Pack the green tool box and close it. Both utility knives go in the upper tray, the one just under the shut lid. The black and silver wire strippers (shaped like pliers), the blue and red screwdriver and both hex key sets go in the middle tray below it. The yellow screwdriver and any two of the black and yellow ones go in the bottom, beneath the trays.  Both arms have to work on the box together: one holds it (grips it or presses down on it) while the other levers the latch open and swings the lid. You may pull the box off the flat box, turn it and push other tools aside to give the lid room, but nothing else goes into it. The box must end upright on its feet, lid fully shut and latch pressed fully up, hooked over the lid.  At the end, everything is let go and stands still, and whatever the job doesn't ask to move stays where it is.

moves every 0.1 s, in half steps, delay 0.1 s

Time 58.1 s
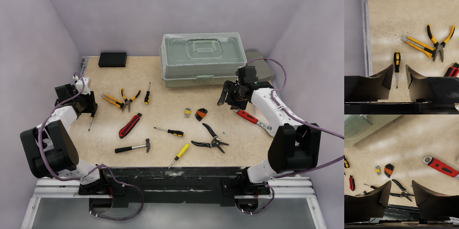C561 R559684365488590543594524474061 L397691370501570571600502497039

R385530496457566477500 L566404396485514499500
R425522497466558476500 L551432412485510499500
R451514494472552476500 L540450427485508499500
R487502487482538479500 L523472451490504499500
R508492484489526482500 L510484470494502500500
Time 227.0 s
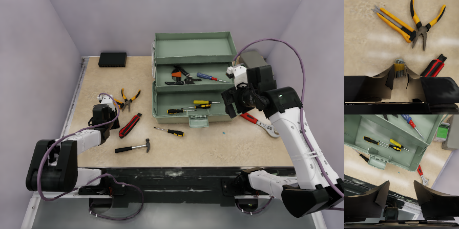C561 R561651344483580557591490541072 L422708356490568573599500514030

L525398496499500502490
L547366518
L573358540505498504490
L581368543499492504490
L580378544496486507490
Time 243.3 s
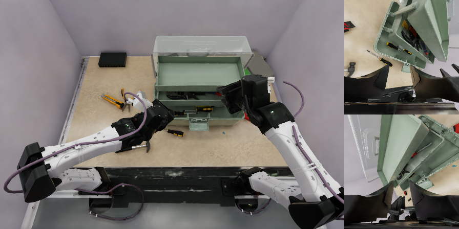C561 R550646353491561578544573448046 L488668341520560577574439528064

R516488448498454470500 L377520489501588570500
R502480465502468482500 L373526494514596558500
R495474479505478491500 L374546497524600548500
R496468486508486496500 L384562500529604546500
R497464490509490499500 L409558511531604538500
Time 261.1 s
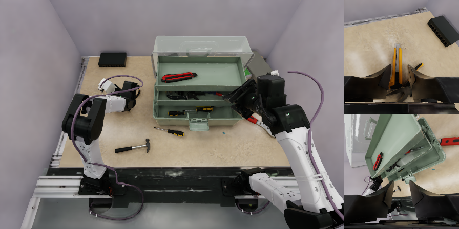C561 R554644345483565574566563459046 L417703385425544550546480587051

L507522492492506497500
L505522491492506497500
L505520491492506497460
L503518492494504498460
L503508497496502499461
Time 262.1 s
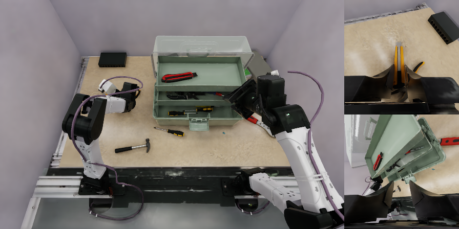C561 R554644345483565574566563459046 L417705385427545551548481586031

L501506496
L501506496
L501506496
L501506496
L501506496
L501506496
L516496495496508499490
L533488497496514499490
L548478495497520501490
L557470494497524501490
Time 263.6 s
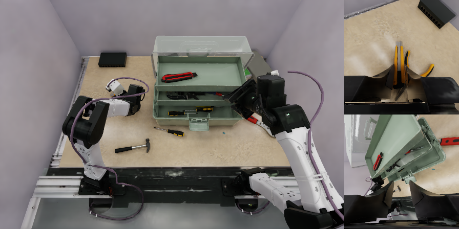C561 R554644345483565574566563459046 L428705383437549560562486577031

L556422511513522500490
L557416513515522499490
L557414513515522499490
L559414514515522499490
L557414513515520499490
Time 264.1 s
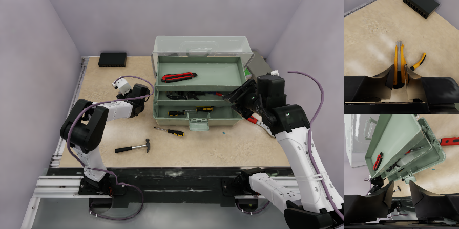C561 R554644345483565574566563459046 L438701383447551568574488567031

L557414513515520499490
L556410515518520498490
L557404520518520498490
L558400522520520496490
L560396523520520496490
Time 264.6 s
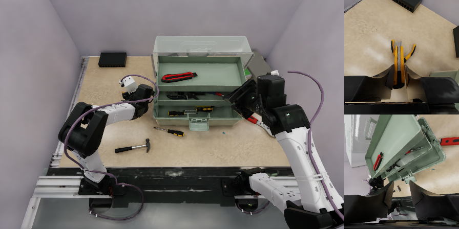C561 R554644345483565574566563459046 L447697382457552574583490555031

L564392524521520495490
L566388525522520493490
L566386525522520493490
L564388524522520493490
L562390521522520493490
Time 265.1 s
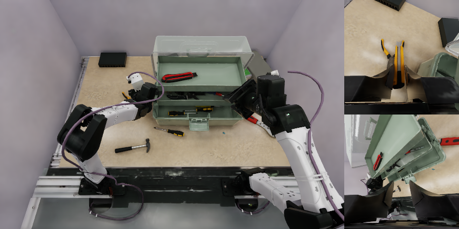C561 R554644345483565574566563459046 L457692382468553579590491543031

L564388522522520493490
L571386520522522491490
L584382520524526487490
L596374522525528483490
L604370523526530479490
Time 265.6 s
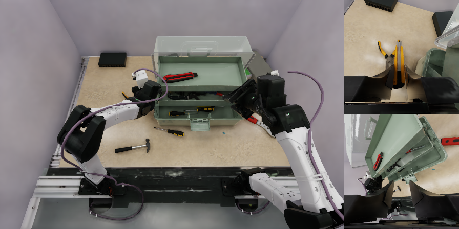C561 R554644345483565574566563459046 L461689382472554580594498534031

L610364525527530476490
L600372517525530477490
L588386514521528482490
L592380515522528480490
L600372516524530479490
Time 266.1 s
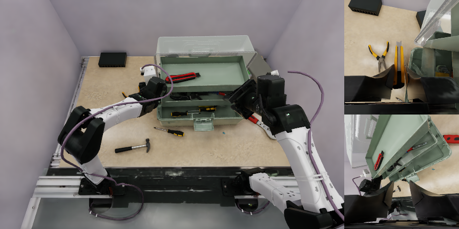C561 R554644345483565574566563459046 L471683383486555582598497519031

L608366518527532476490
L612364519527532476490
L612366519526532475490
L610368519526532475490
L609374516525532477490
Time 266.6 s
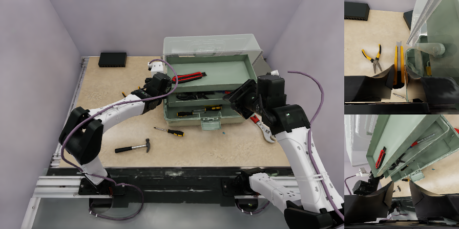C561 R554644345483565574566563459046 L482675383499555584600495505031

L605382513522532478490
L606386511520532477490
L609382510521534476490
L618378509522536474490
L623372506522538472490
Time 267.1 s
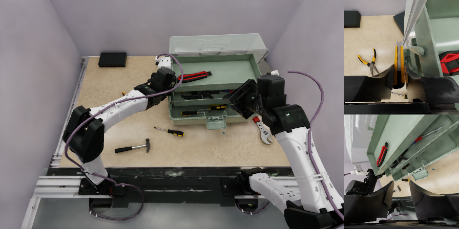C561 R554644345483565574566563459046 L488672384505556583600497495031

L630370504523542470490
L633370499521544469490
L637370494521546469490
L639372491519548469490
L638372486519548469490
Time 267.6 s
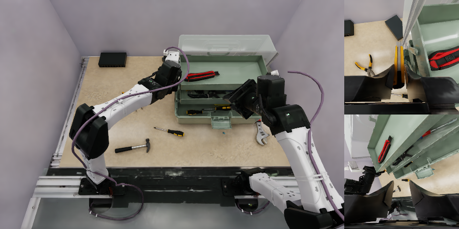C561 R554644345483565574566563459046 L496666387514556582599498485031

L639374484519550469490
L641372479517550468490
L644370476517552468490
L645368472518552466490
L646368468518554466490
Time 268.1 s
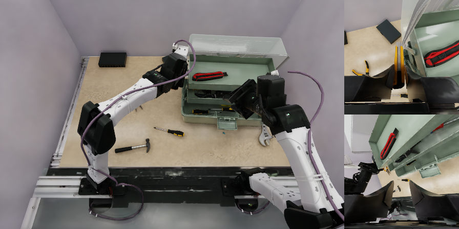C561 R554644345483565574566563459046 L505661389523557579596498473031

L645368465516554465490
L646368464516554467490
L645370461516554467490
L641370458516554467490
L636390454516550467490
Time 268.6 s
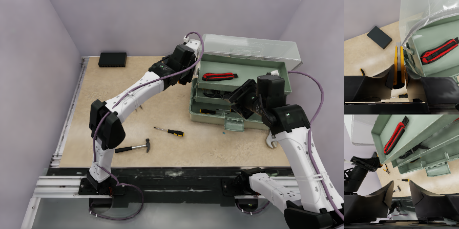C561 R554644345483565574566563459046 L516655391535558574591496460031

L633408453516546467490
L625428450516540467490
L620444452513536469490
L616450453513534469490
L614456452512532470490
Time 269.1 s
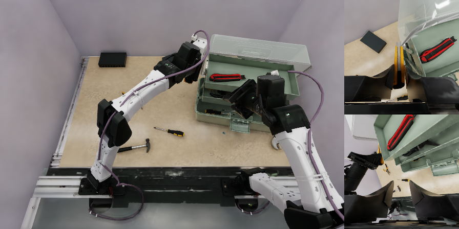C561 R554644345483565574566563459046 L523655391541556571588495453031

L607452452512532470490
L601448452510530472490
L595446452509530474490
L591444451509530474490
L589442450509530474490
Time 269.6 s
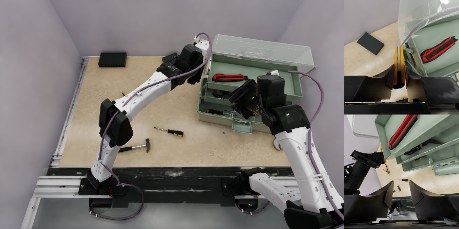C561 R554644345483565574566563459046 L526656391543555571587494451031

L588442452509528474490
L584442453508528475490
L578442457508526475490
L572442462508526475490
L567442464508524475490
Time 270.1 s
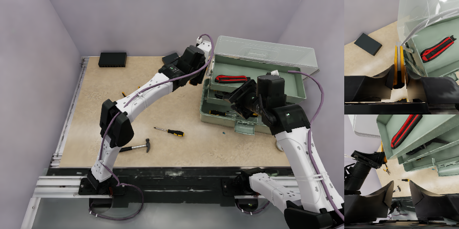C561 R554644345483565574566563459046 L529656389546554571586494449031

L562444468508522477490
L553446474508520477490
L545450480507518479490
L536452487507514481490
L531454490506512483490
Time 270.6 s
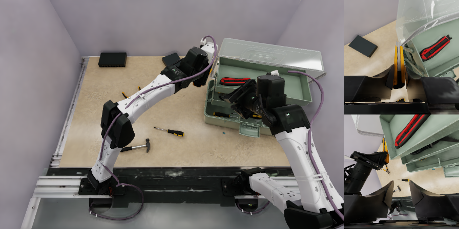C561 R554644345483565574566563459046 L533655387550553569583492445031

L531454490506512483490
L514456490506512483490
L497458490506512483490
L482462490506512483490
L467462491505512485490
L453462490505510487490
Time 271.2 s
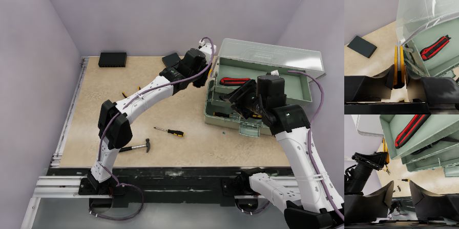C561 R554644345483565574566563459046 L533656386554550568581489443031

L441462494505508491490
L432462502506502494490
L425462510508498496490
L432462519507494498490
L438462527509490499490
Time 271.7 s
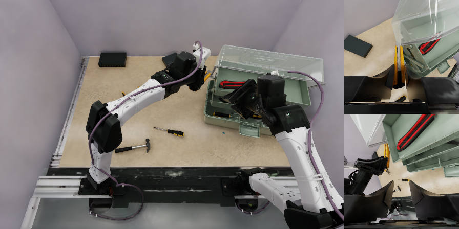C561 R554644345483565574566563459046 L529657381562549561575485436031

L444462534508486501490
L444466534510482501490
L442466533509482503490
L442466533509482503490
L447468530508482503490
